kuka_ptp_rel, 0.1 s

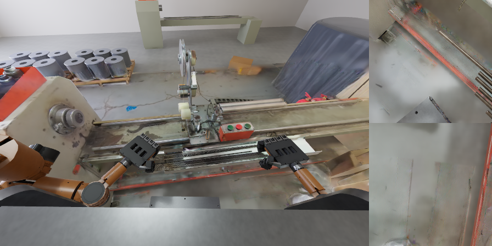R joints 69 -58 37 96 -91 -73 -66, 427 -451 170, 0 1 -100, -89 46 0, 58, tips -95 -72 151, -108 -130 152, -85 -150 151, -38 -91 42, -19 -109 34. L joints -91 -68 -21 98 -97 60 -93, 417 189 163, 0 0 -100, 100 6 0, 31, tips -96 79 145, -90 108 147, -66 125 145, -37 90 43, -18 109 35. Torso joints 572. Base. Head 0 50. Camera 97 1 853, 65 1 -76, 1 -100 0

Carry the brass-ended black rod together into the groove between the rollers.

R: PTP_REL {A1 1.71, A2 2.15, A3 -0.58, A4 -0.51, A5 -1.21, A6 2.56, A7 2.96}
R: GRIP(30.4)
R: SET_thumb({thumb_x -0.1, thumb_y -1.4, thumb_z -1.4})
R: SET_index({index_x 0.8, index_y 0.4, index_z 1.3})
R: SET_middle({middle_x 0.7, middle_y 0.4, middle_z 1.3})
L: GRIP(30.4)
